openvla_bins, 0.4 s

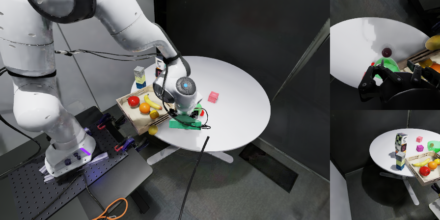R 98 48 831, 8 38 92, -99 -7 11, 83. Camera 758, 0 -67 -75

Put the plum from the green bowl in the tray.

138 138 136 125 132 132 239
